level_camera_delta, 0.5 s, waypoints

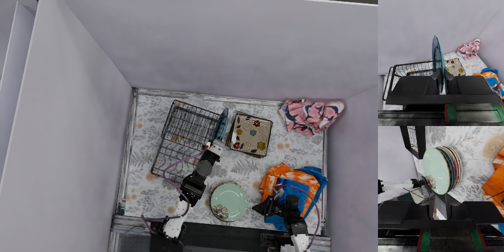R 338 1394 -210, -73 61 31, 62 78 -7, 26. L 124 1090 107, 49 22 84, 87 -10 -48, 6. Camera 1533, 0 99 15, 100 0 0

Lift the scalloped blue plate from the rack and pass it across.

R500500500500500500501 L502460498514499496494
